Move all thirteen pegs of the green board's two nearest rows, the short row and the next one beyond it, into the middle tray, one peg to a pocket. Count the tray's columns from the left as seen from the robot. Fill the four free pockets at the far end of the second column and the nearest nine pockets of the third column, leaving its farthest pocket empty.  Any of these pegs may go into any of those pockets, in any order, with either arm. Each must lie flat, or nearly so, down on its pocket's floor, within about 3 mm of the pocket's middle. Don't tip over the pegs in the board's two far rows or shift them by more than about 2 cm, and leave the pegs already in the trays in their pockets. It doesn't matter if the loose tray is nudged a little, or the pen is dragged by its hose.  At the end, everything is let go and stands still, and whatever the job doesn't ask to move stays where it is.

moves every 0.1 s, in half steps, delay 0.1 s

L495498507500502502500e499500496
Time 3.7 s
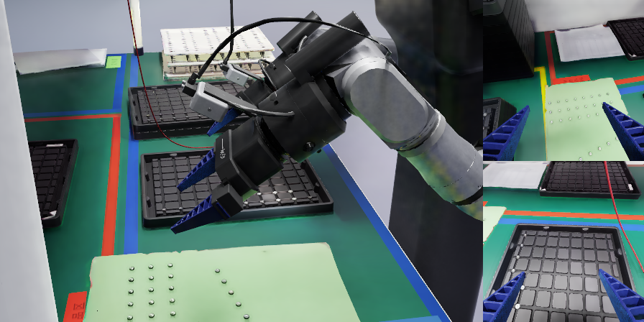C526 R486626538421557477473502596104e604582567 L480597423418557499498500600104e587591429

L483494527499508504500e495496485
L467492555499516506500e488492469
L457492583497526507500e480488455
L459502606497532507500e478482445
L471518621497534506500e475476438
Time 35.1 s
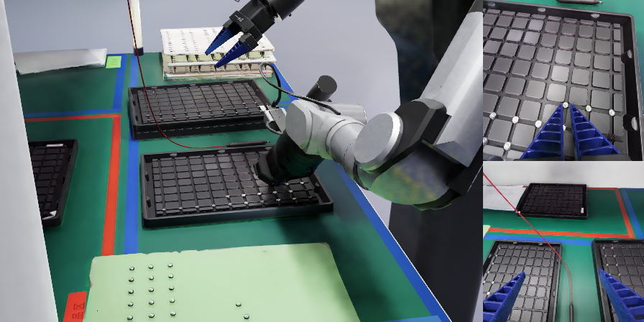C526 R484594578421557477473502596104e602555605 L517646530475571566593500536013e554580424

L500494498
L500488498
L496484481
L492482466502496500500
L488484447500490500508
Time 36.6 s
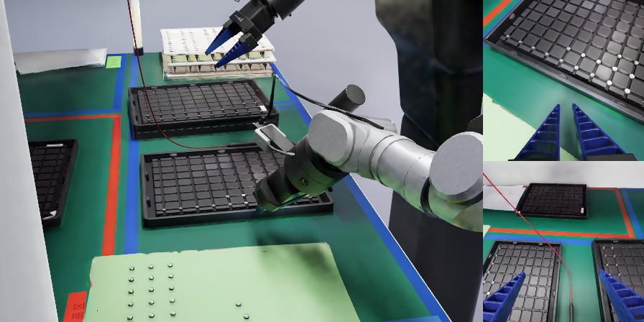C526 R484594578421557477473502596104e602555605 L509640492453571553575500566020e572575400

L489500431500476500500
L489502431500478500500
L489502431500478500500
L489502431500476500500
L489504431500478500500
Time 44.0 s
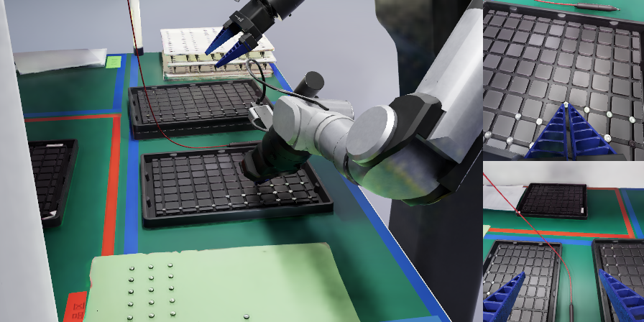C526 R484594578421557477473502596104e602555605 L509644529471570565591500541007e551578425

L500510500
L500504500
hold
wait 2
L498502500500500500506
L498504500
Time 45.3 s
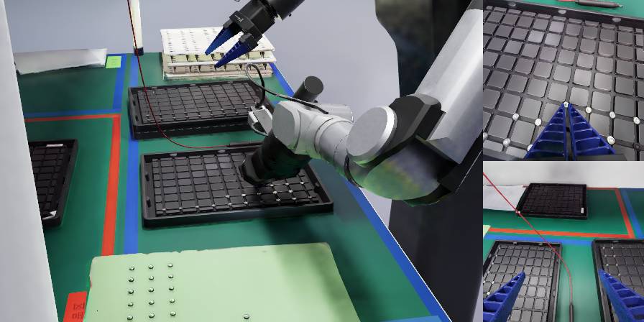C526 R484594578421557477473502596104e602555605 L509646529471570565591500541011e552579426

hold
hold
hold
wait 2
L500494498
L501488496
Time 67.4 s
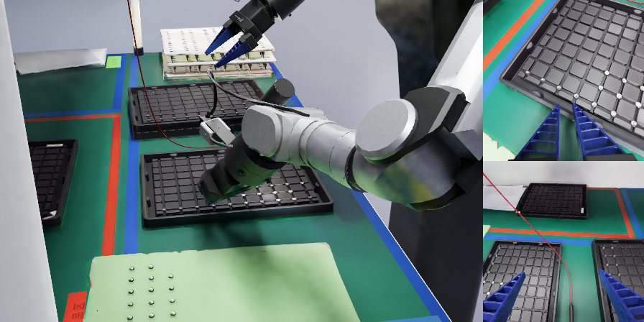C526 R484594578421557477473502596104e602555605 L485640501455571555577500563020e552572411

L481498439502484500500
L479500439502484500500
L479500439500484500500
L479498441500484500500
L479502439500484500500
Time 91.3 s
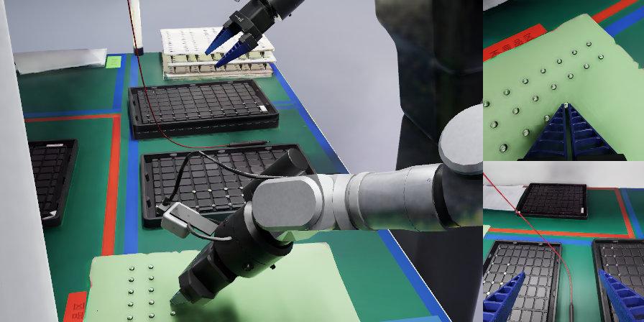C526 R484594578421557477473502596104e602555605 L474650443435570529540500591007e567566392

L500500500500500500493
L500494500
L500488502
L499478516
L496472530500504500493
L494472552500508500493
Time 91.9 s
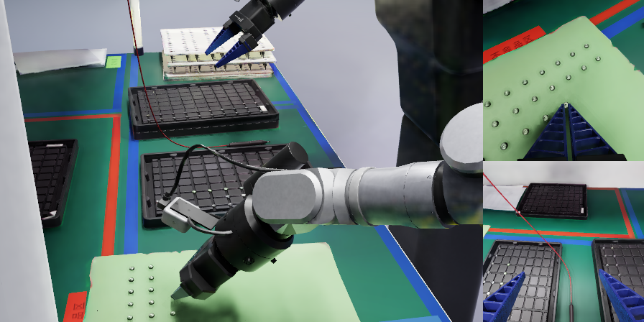C526 R484594578421557477473502596104e602555605 L474647444435571529541500591007e567565392

L494476562500510500493
L496480573502512500493
L496484571502512500493
L498488571500512500493
L498490571500514500493
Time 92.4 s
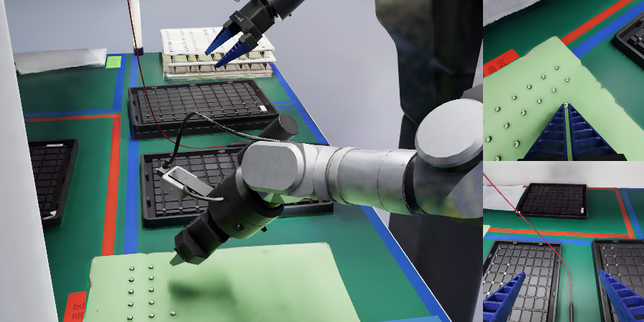C526 R484594578421557477473502596104e602555605 L473642461438571535549500587007e560566397

L496490573500516500493
L495494568500514500493
L495496566500514500493
L497498567500516500493
L495498566500516500493
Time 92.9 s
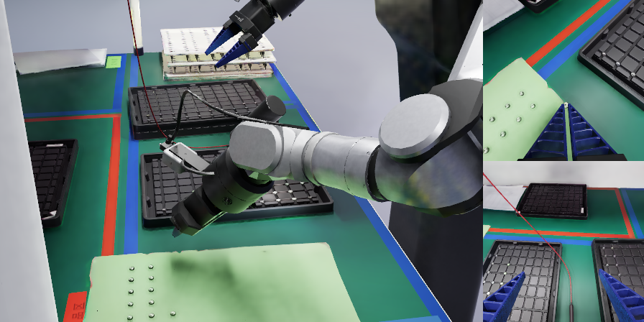C526 R484594578421557477473502596104e602555605 L472640479444571543560500580007e553567404

L495498566500516500493
L495500566500516500493
L495500568500514500493
L495500566500514500493
L495502566500514500493
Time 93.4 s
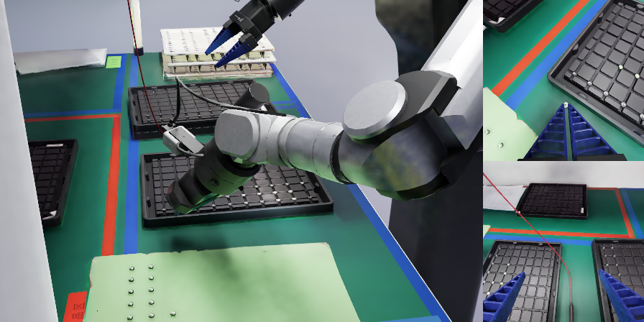C526 R484594578421557477473502596104e602555605 L471640496450570551571499571007e544567414

L493504566500512502493
L495504566500512500493
L496506564500512500493
L493506558498510502493
L499506538
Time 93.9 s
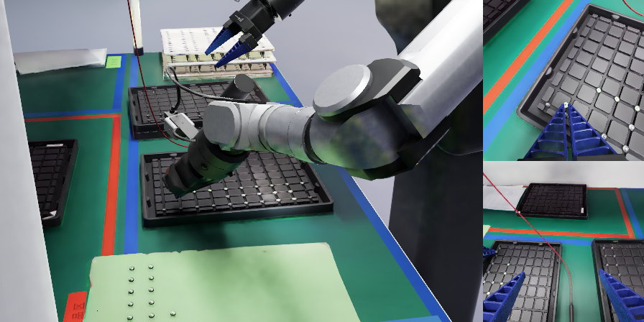C526 R484594578421557477473502596104e602555605 L470641513455570555578500563007e538566425

L496504530500504500493
L497508528
L498506530500504500493
L500506522
L497504516
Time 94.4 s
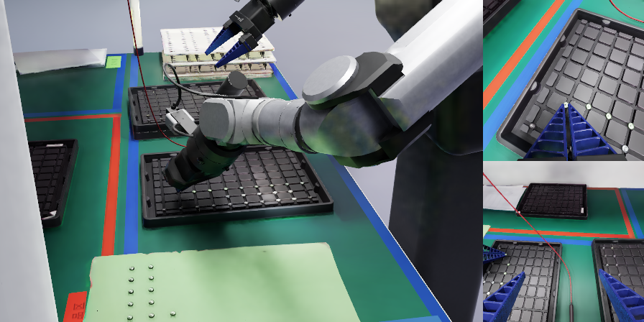C526 R484594578421557477473502596104e602555605 L470643520457571556579500561007e536566433

L499506514
L500506512
L500506512
L498508508
L499510504
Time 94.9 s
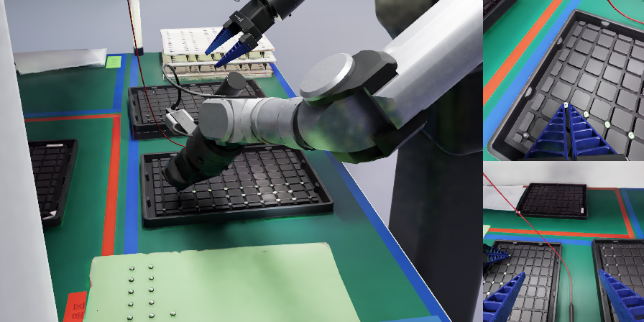C526 R484594578421557477473502596104e602555605 L469644523457571556580500561007e536567436

L500510500
L502506502
L502504502
hold
hold
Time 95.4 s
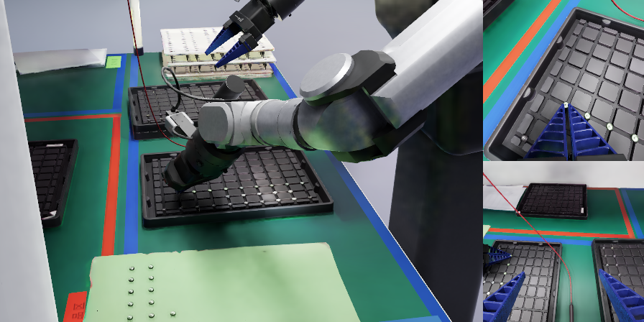C526 R484594578421557477473502596104e602555605 L469645522457571556579500561007e536567437

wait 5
L500502500500500500506
L500504500
hold
hold
hold
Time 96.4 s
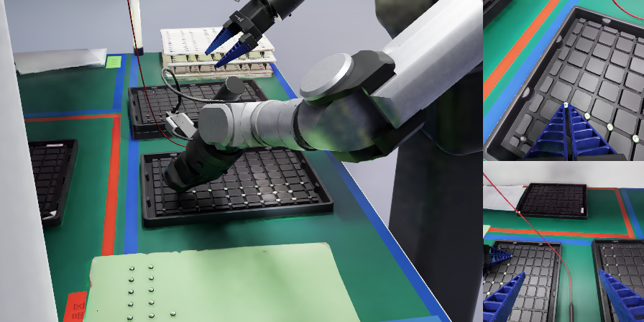C526 R484594578421557477473502596104e602555605 L469646523457571556580500561008e536567438

hold
L502500500500500500514
L502500500500500500505
hold
hold
hold
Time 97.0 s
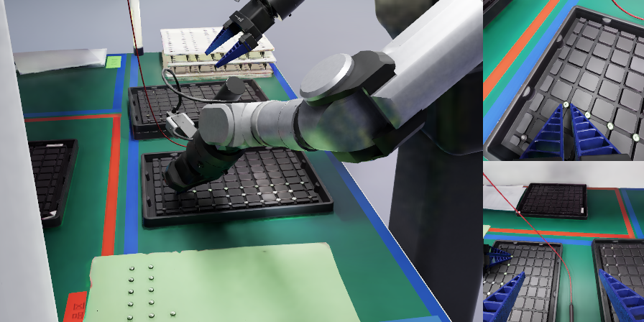C526 R484594578421557477473502596104e602555605 L469646523457570557580500560013e536567437

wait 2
L498494498
L499490496
L498482479
L499480465500496500500
L500482449500492500508
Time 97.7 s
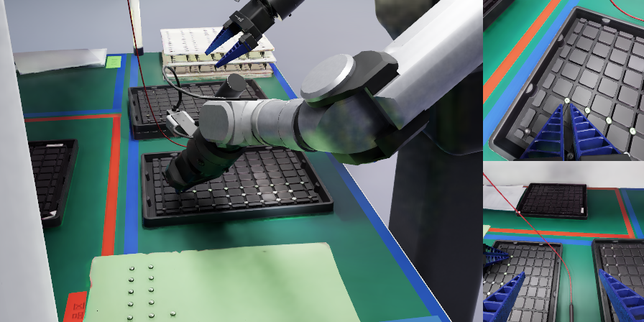C526 R484594578421557477473502596104e602555605 L470644518457571555579500562013e537567432

L505484444502492502508
L504488436502490502505
L506490436500488500500
L504490438500488500500
L504492438502488500500
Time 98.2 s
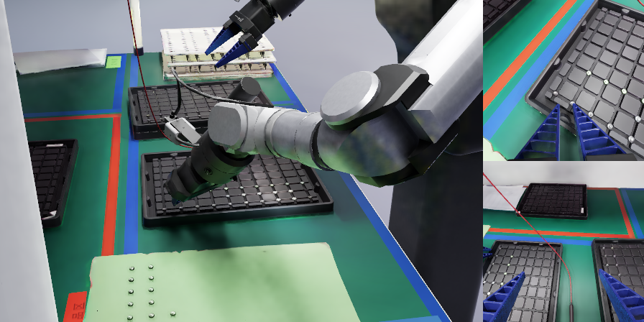C526 R484594578421557477473502596104e602555605 L471641502451571551572500569020e542568419

L503494433502486500500
L505496434500486500500
L504496436500486500500
L502496435500484500500
L503498433500484500500
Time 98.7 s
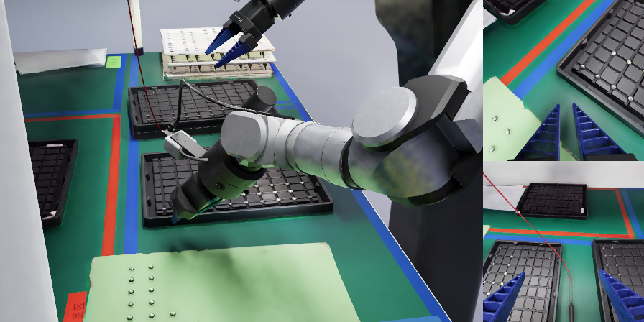C526 R484594578421557477473502596104e602555605 L472641485445571544562500578020e550568408

L505498434502484502500
L503500433500484502500
L505500434500484500500
L503500433500486500500
L503502433500486500500
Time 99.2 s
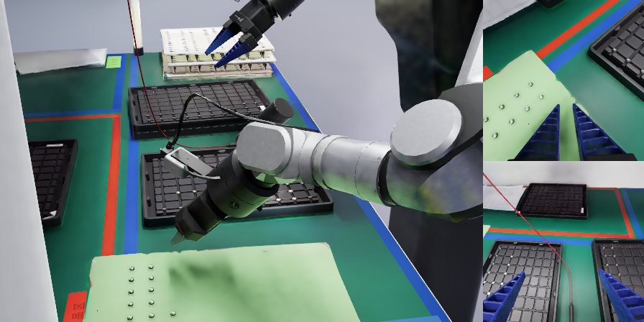C526 R484594578421557477473502596104e602555605 L473641467439571536550500586020e559568400

L502502435502486500500
L502502435502486502500
L503506433500486502500
L502506435500488500500
L502508435500490500500
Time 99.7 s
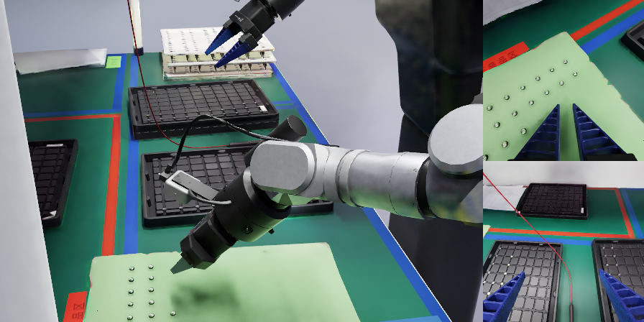C526 R484594578421557477473502596104e602555605 L475643451435571528540500592020e566566394

L502510439500490500500
L502510456500492500500
L499508465
L498510469500496502500
L500512467
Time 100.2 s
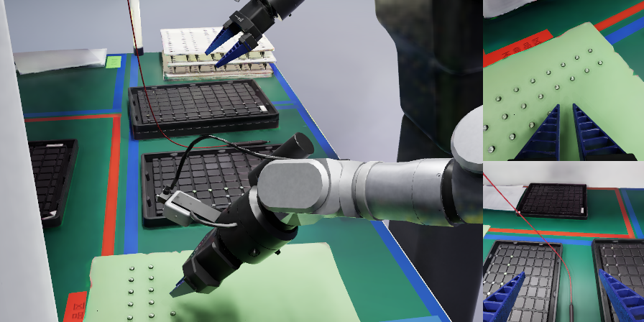C526 R484594578421557477473502596104e602555605 L475645440433570524534500594020e570565390

L500508478
L498508481
L501510486
L500510488
L500510488
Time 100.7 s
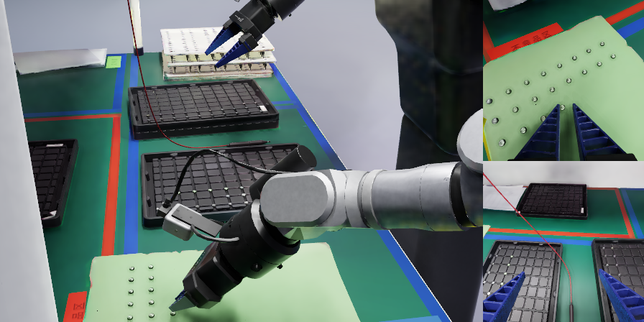C526 R484594578421557477473502596104e602555605 L475647436433570524534500594020e571564390

L500510492
L499512496
L500510500
L500506500
hold
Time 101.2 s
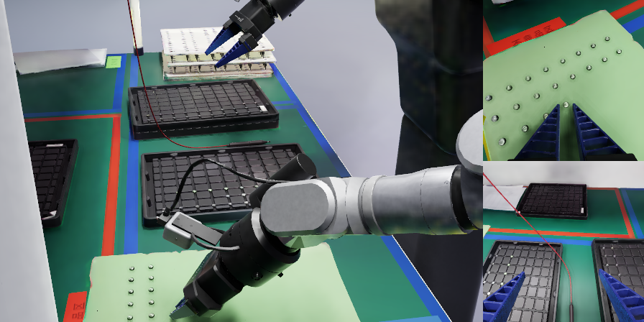C526 R484594578421557477473502596104e602555605 L475649435433570524533500594020e571565390

hold
hold
hold
L498500502500500500480
L498498500500498500480
L500498500500498500491
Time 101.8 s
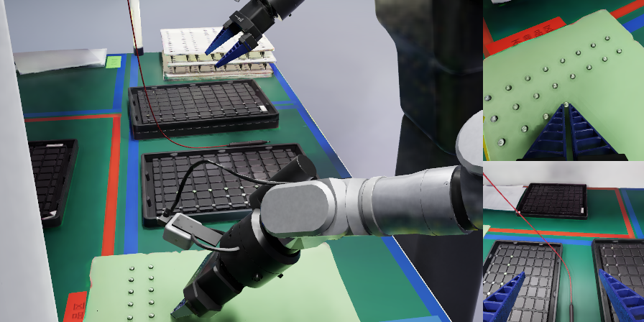C526 R484594578421557477473502596104e602555605 L475650435433570523533500594007e571565390

L500498500500500500493
L500500502500500500493
L500498500500500500493
L500494500
L500488502
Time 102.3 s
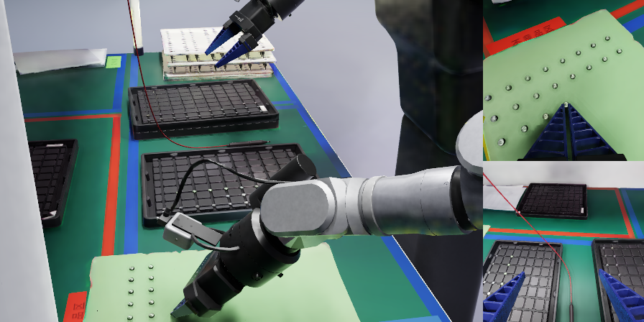C526 R484594578421557477473502596104e602555605 L475649435433570524533500594007e571565390

L501480515500502500493
L503474529500504500493
L505472550502508500493
L507474560502512500493
L509482571500514500493
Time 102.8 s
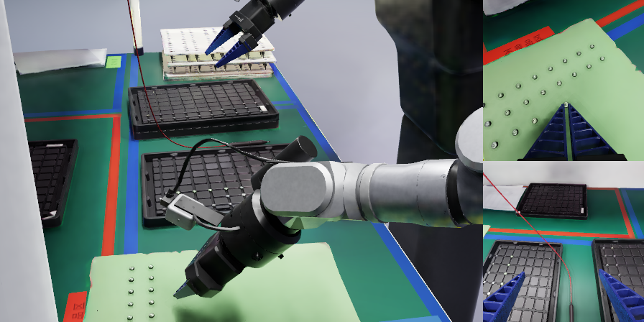C526 R484594578421557477473502596104e602555605 L477644443434570527538500593007e569565391

L508486573500516500493
L510488573500518500493
L509490571500518500493
L510492573500518500493
L510492573500520500493
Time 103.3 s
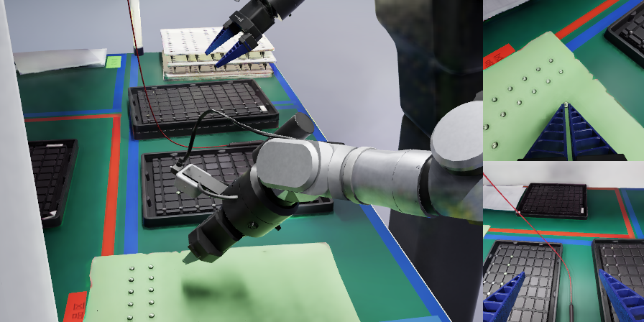C526 R484594578421557477473502596104e602555605 L479641461439571536551500586007e564566394

L512494574500520500493
L509496571500520500493
L511498569500520500493
L507498567500520500493
L511500569500520500493
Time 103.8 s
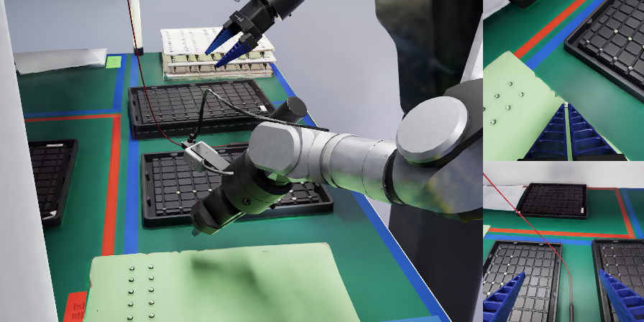C526 R484594578421557477473502596104e602555605 L482640480447571547566500575007e557567400

L507500569500520500493
L509502569500518500493
L507502567500518502493
L511504569500518500493
L507504567500516500493
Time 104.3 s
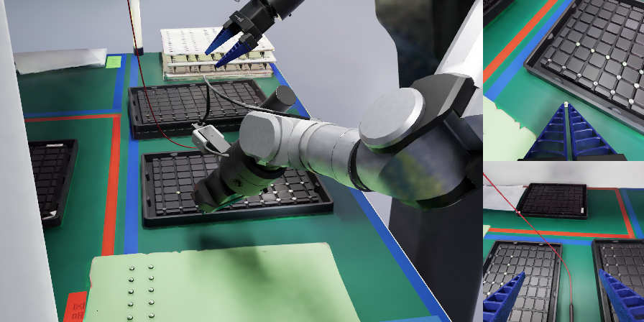C526 R484594578421557477473502596104e602555605 L484640496455570555577500564007e550567407

L507506567500514500493
L507508556498510500493
L505506540498508500493
L503508529
L503508527500504500493
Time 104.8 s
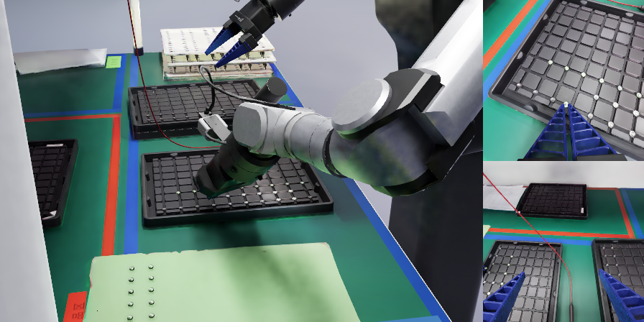C526 R484594578421557477473502596104e602555605 L486641510460571559583500556007e544568416

L505508527
L502506521500504500493
L501506516
L500506512
L502508511
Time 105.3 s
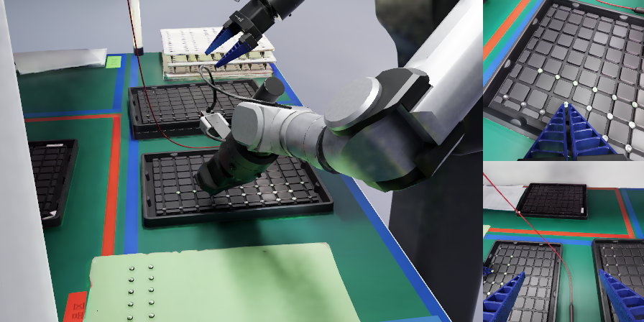C526 R484594578421557477473502596104e602555605 L486643516462570560584499554007e543569421

L500508508
L501510506
L502514502
L502512500
L502508498
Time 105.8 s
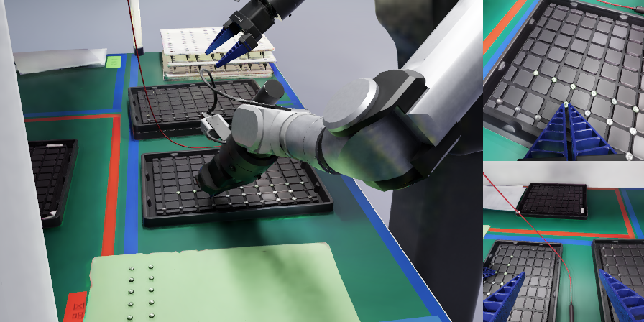C526 R484594578421557477473502596104e602555605 L486645518462570560584499554007e543570423

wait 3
L500502500
L502502502
L502502502500500500506
L500504500
hold
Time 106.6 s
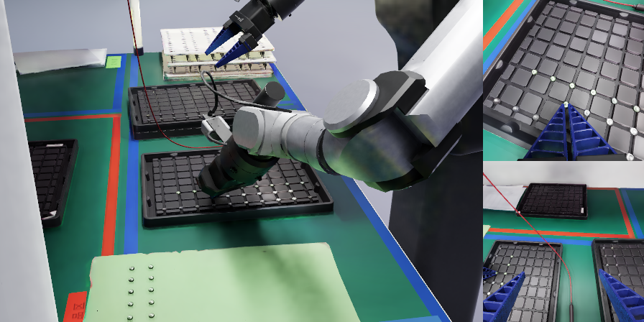C526 R484594578421557477473502596104e602555605 L487646518462570560584500554007e543571423

hold
hold
hold
L502500502500500500514
L502500500500500500505
hold
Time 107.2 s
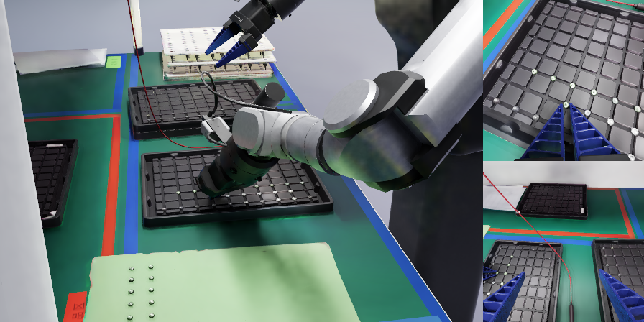C526 R484594578421557477473502596104e602555605 L487646518462570560584500554014e543571424

hold
hold
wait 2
L498494498
L498490498
L495484483500498500500
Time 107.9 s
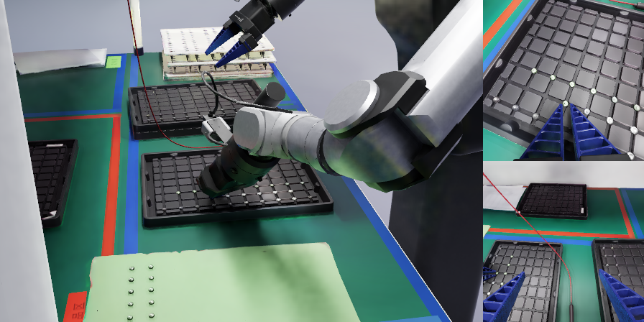C526 R484594578421557477473502596104e602555605 L487645517462571560584500554013e543570422

L494480468500496500500
L491482449500490500508
L493484440502488500508
L493490433500488500505
L493490433500486500500
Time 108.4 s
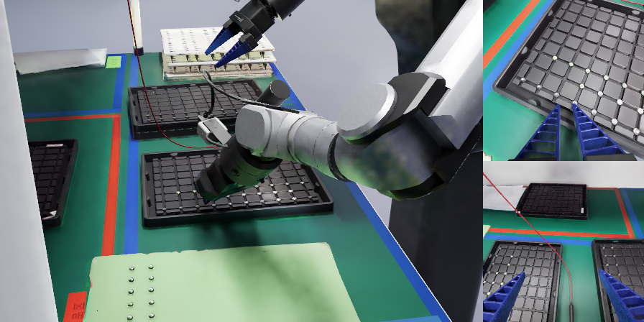C526 R484594578421557477473502596104e602555605 L485642504457571556580500561020e547569413

L493492433500484500500
L493494431500484500500
L493496433502482500500
L493496433502482500500
L495498434500480500500
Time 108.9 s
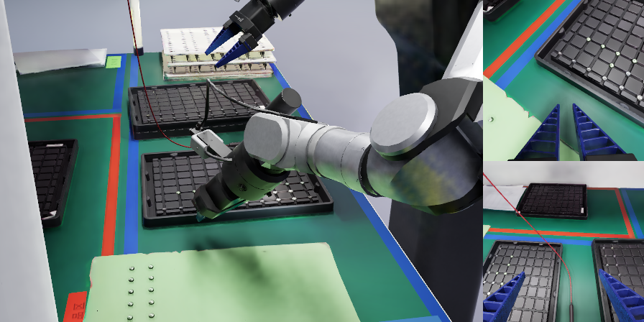C526 R484594578421557477473502596104e602555605 L483641486449571549569500572020e555568403

L493496431500480500500
L495500432500480500500
L491500431500480500500
L493502433500480500500
L491500431500480500500
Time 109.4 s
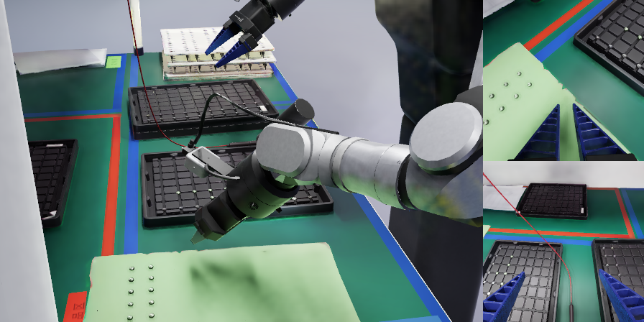C526 R484594578421557477473502596104e602555605 L481640468441571538555500584020e563567396

L493502431500480500500
L491502429500480500500
L493506431500482500500
L491506431500482502500
L491508429500482500500
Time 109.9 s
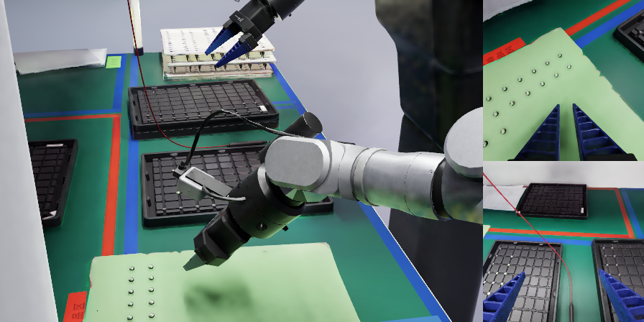C526 R484594578421557477473502596104e602555605 L479641452435571529541500591020e569566392

L492510427500484500500
L489512431500486500500
L492514437500488500500
L494510456500492500500
L497512465500494500500
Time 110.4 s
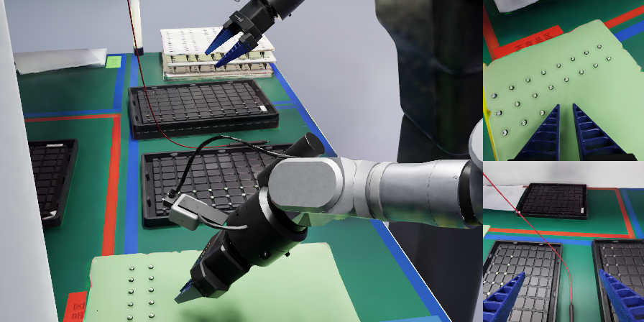C526 R484594578421557477473502596104e602555605 L477644436432570521530500595020e573564389

L496512469502494500500
L498512469
L498508477
L497510483
L498512487
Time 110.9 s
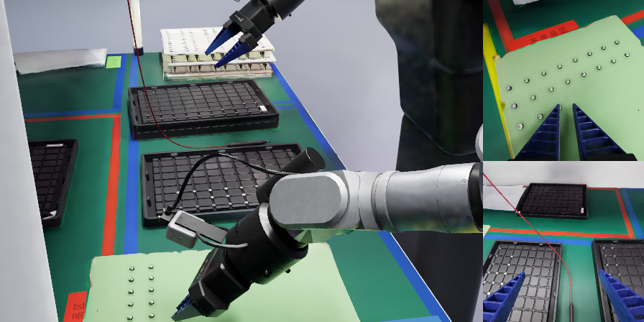C526 R484594578421557477473502596104e602555605 L477646429431570519527500596020e574564388

L498510489
L498508491
L499510496
L498512498
L500510502
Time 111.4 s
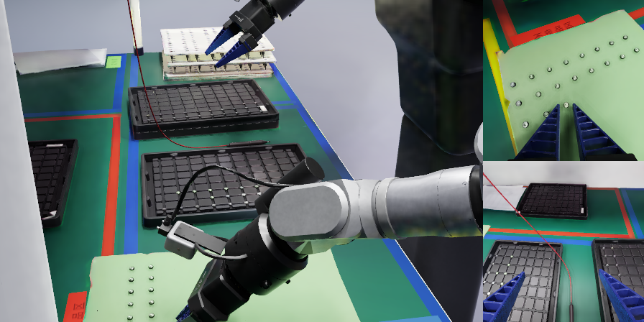C526 R484594578421557477473502596104e602555605 L476649427431570519526500596020e574564388

L500506500
hold
hold
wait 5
L500500500500498500480
L500500500500498500480
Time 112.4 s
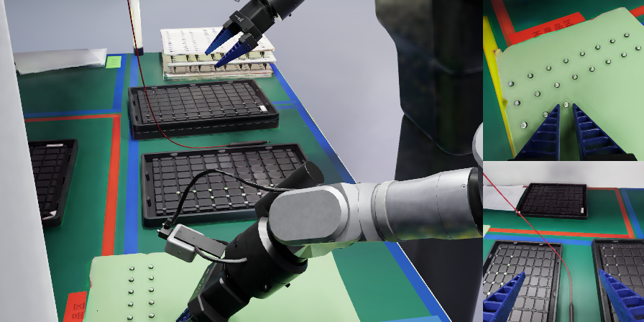C526 R484594578421557477473502596104e602555605 L476650427431570519526500596014e574564389

L500498500500500500491
L500498500500500500493
L500498500500500500493
L498498500500500500493
L498494500
L500488502
L501480518
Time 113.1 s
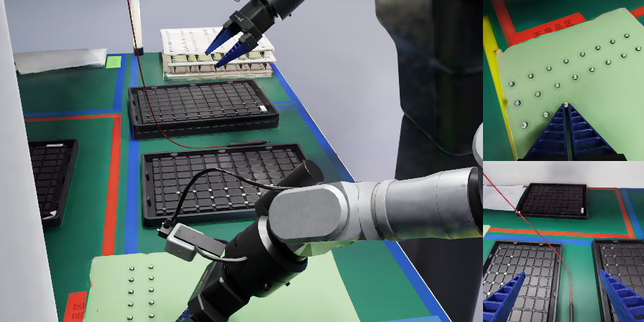C526 R484594578421557477473502596104e602555605 L477649427432570519526500596007e574564389

L498474530500504500493
L500476551500510500493
L500478561500512500493
L502482572502514500493
L500484573502514500493
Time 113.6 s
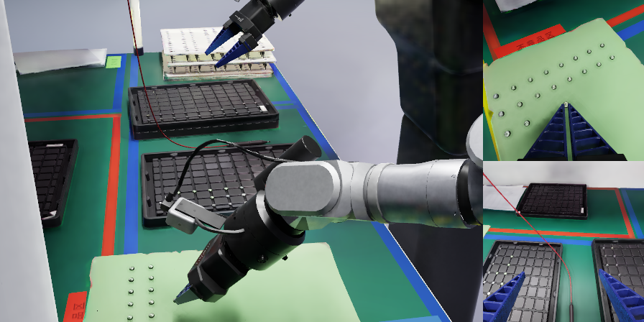C526 R484594578421557477473502596104e602555605 L477644437433571523532500595007e572564389

L502488574500516500493
L502490574500516500493
L502492572500518500493
L502494572500518500493
L500494571500518500493
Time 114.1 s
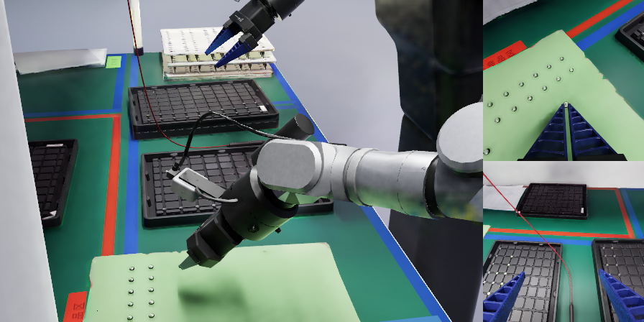C526 R484594578421557477473502596104e602555605 L477641457437571533547500588007e565566394

L502496572502520500493
L501498567500520500493
L501498569500520500493
L500498571500520500493
L501500567500518500493
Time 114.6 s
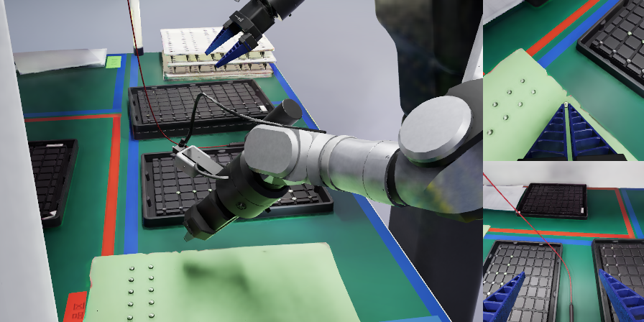C526 R484594578421557477473502596104e602555605 L478640474444570543560500580007e558566399

L501500569500518500493
L499500569500518500493
L499502569500518500493
L499502567500518500493
L501504567500516500493
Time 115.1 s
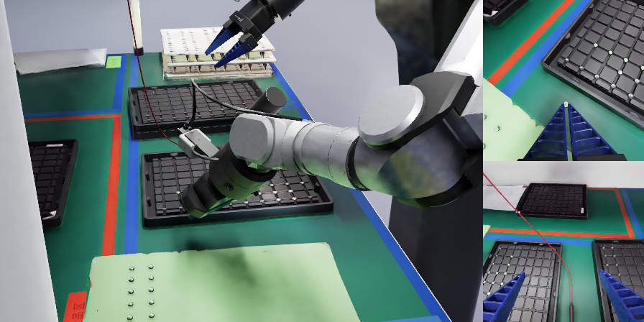C526 R484594578421557477473502596104e602555605 L478640493453571553574499567007e548566408

L499504567500514502493
L501506567500514500493
L501506559500510500493
L499506538500506502493
L500508531498506500493
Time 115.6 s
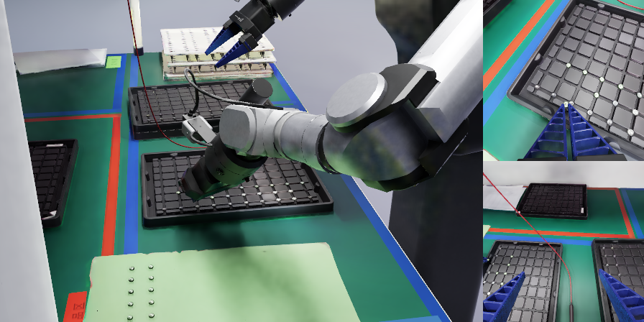C526 R484594578421557477473502596104e602555605 L479641508458570557580499560007e542567417

L497508528
L498504530500504500493
L500506520
L499506516
L499506514
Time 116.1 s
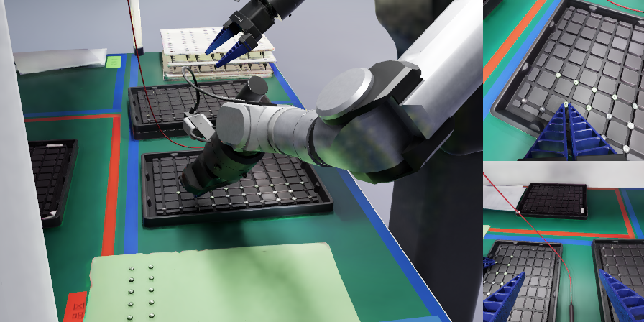C526 R484594578421557477473502596104e602555605 L479643514460571558582499557007e540567423

L500506512
L498506512
L498510508
L499512504
L500510500
